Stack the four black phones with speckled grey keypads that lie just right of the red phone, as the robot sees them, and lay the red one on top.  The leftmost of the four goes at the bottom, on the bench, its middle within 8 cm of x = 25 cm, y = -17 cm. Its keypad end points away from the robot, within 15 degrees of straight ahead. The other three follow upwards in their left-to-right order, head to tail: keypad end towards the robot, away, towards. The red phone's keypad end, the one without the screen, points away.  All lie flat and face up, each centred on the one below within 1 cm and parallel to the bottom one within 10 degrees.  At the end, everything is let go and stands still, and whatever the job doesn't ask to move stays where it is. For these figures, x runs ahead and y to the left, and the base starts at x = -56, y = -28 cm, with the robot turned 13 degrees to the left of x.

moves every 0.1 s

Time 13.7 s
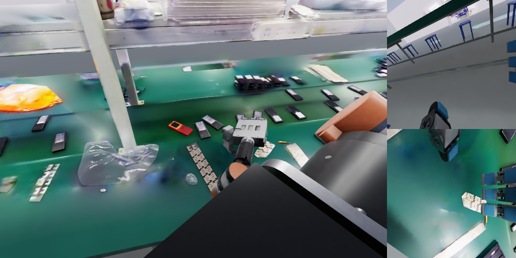C543 R548648374516598490419507441070e583641323 L369706198420538547554508584145e419642135 E460543

B517512519
B518512519
B518512519
B518511519
B518511519
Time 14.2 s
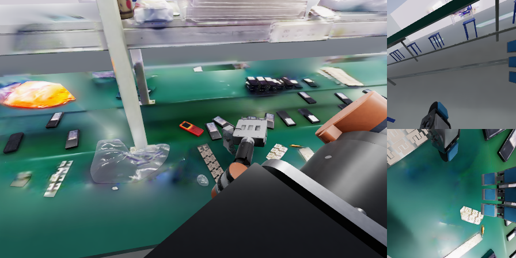C544 R547642373515598490419507442070e582635322 L366700200421538548555508583145e416636136 E460543

B518511519
B518512519
B518512519
B518512519
B518512519
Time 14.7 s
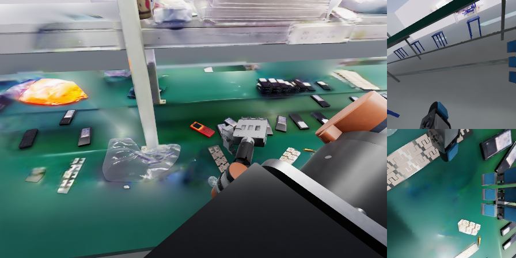C543 R550645377516598490419507442070e584638326 L370703202421538548554508584145e420639138 E460543

B517512519
B517512519
B517512519
B518511519
B518511519
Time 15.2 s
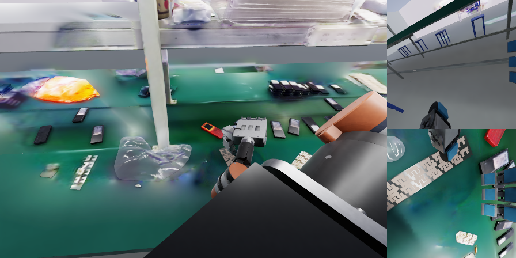C543 R549645374516598490419507442070e584638323 L369704200421538548554508584145e419640136 E460543

B518511519
B514509514
B510506510
B506503506
hold
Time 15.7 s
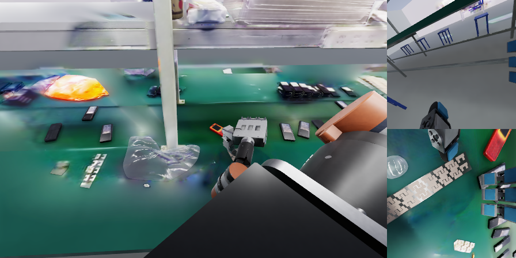C543 R548643375515598490418507443070e581636324 L366701203421538549555508583145e415637138 E460543

hold
hold
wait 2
R502501509494503490500
R504502518488506481500
R507504530494510491500e480496511
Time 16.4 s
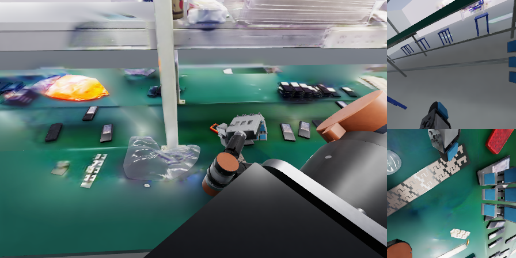C543 R550644381529593479416514447070e575634329 L366701203421538549555508583145e415637138 E460543

R514508538499513499500e492498508
R520512545499515500500
R522512552500517500500
R521511548500516499500
R518510542500514499500
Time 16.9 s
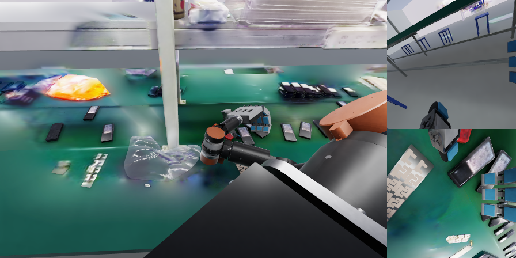C543 R562653407523593471405515471070e574633341 L370704203421538548554508584145e420640139 E460543

R513507531500510500500
R510504521500507500500
R505501511500503500500
R501499503
hold
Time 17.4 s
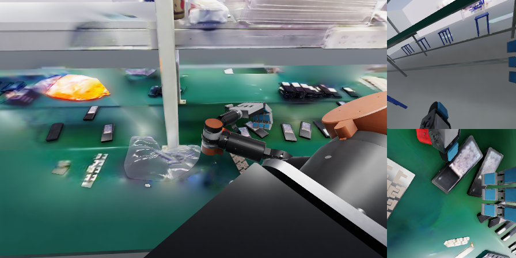C543 R565655415521593469403515479070e572630346 L370704203421538548554508584145e420640139 E460543

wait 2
R499502486
R498503472501501500500
R497507474
R498510480
R499510489
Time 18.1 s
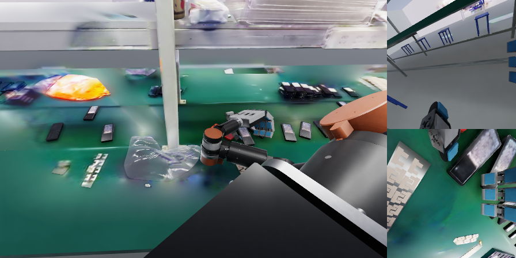C543 R564658405520593470403515480070e573633340 L370704203421538548554508584145e420640139 E460543

R500511497
R500509500
R500506500
R502503500500500500491
R504502500500500500491
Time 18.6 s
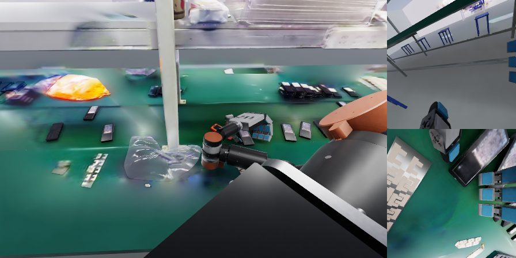C543 R565662404520593470403515480058e573634338 L370704203421538548554508584145e420640139 E460543

R503502500500500500481
R501501500500500500479e497502495
Re496501496
hold
R500493500
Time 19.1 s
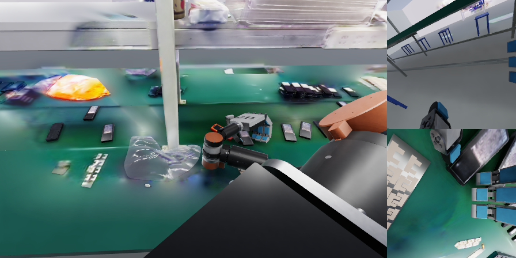C543 R565662404520593470403515480040e573634337 L370704203421538548554508584145e420640139 E460543

R500487500
R501480495500501500500
R503475490
R503478488501502501500
R504482486
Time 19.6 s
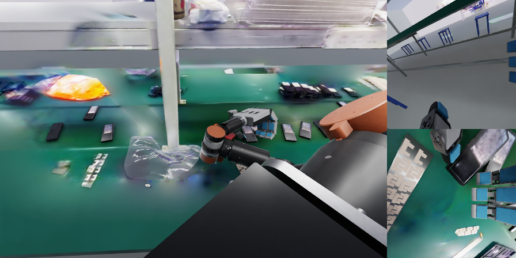C543 R567652400520593469403515482040e573634339 L370704203421538548554508584145e420640139 E460543

R502490492
R500498499e495502495
Re495501495
hold
hold
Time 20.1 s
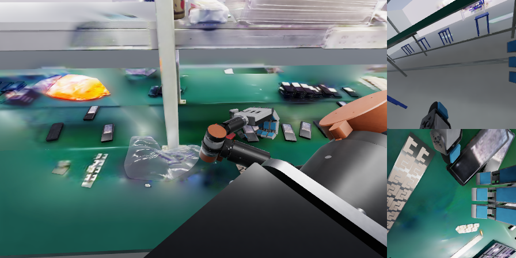C543 R567650398519593469403514483040e573634337 L370704203421538548554508584145e420640139 E460543

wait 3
R503501493499502499500
R505502485
R507504474499503500500
R510505465500504500500
R513506458500505500500e504511466
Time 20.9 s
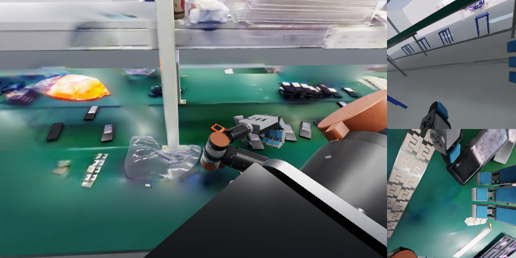C543 R571651385518593468402515489040e575637331 L370704203421538548554508584145e420640139 E460543

R515507452500506500500e504511459
R513508455499506501500
R512506461499505500500
R508504471500503500500
R506503480500502500500e499503472
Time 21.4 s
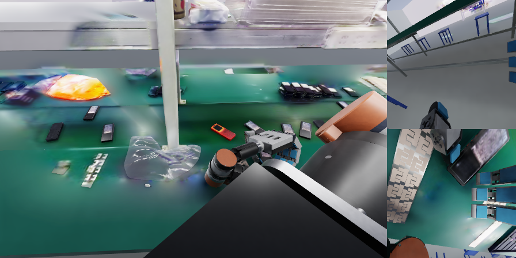C543 R577654366515593466401515497040e578640317 L370704203421538548554508584145e420640139 E460543

R503501490e496501479
R500501496
R500500500
hold
R500507501500499500500
R500514502500497500500
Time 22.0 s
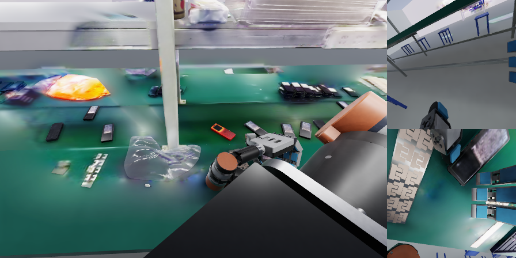C543 R578657364515593466401514497040e577641311 L370704203421538548554508584145e420640139 E460543

R501514500
R501512499
R500508499e498500489
R500505499e497500490
R500503499500500501525
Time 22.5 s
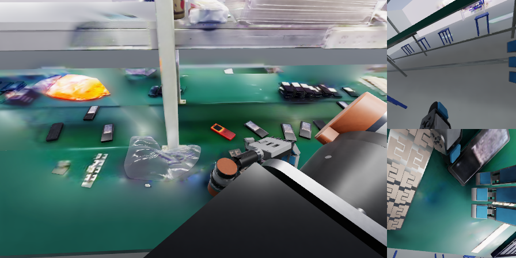C543 R578661364515593466401514495044e578641307 L370704203421538548554508584145e420640139 E460543

R501501500500500500525
R500499500500500500521
R500498500500500500513
R500498500500500500506
hold
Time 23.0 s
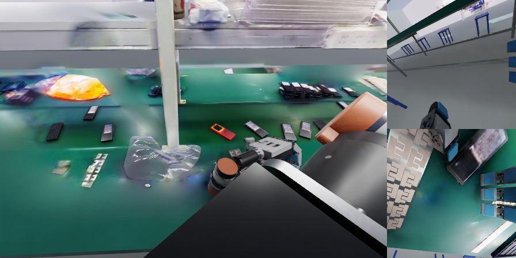C543 R578661364515593466401514495068e578641307 L370704203421538548554508584145e420640139 E460543

hold
hold
R500491500
R500483500
R500477508501498500500
R501474515501496500500
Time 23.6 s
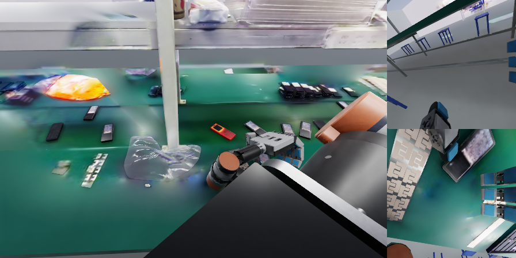C543 R578653366516593466401515493068e578641310 L370704203421538548554508584145e420640139 E460543

R501482527501493501500
R502490537501490501500
R504495545501487500500
R505498552500485500500
R505501554500485500500
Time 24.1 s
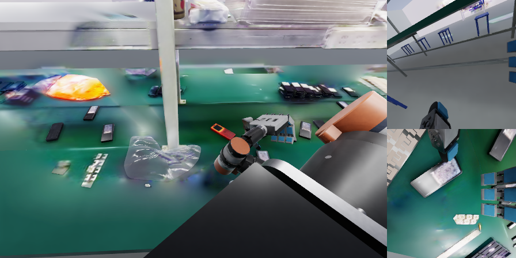C543 R579650390523593472406514470068e585640320 L370704203421538548554508584145e420640139 E460543

R505502555501485500500
R506505555500485499500
R506508554500485499500
R506507548500487500500
R506505542500488500500
